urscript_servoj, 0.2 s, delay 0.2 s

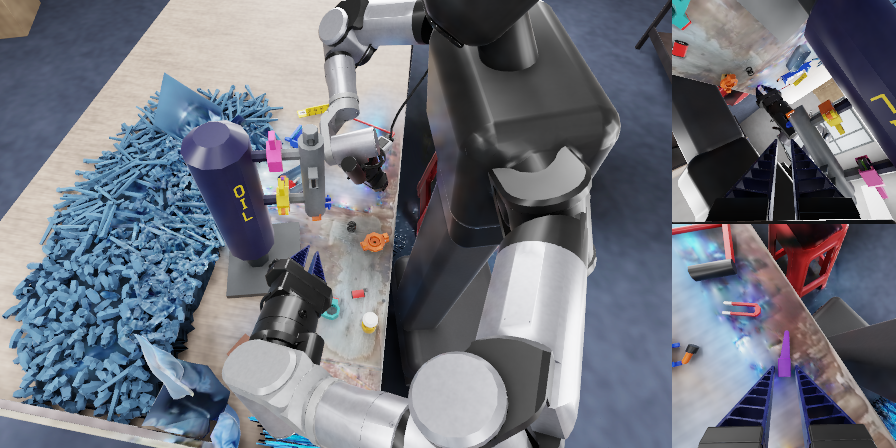R joints -64 -47 92 -117 -70 87 133, 131 -207 14, -34 -36 -87, -74 67 1, 28. L joints -75 83 -93 -91 -7 -66 -118, 308 136 257, -16 -88 -44, 77 -39 51, 19. Camera 278 469 887, -3 -53 -85, -100 5 0
servoj([-1.1104, -0.8136, 1.6140, -2.0362, -1.2163, 1.5190, 2.3173]) # right
rq_move(187) # right
servoj([-1.3105, 1.4511, -1.6194, -1.5918, -0.1262, -1.1535, -2.0624]) # left
rq_move(208) # left

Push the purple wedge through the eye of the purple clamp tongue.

servoj([-1.1211, -0.8239, 1.6043, -2.0632, -1.2310, 1.5346, 2.3296]) # right
rq_move(255) # right
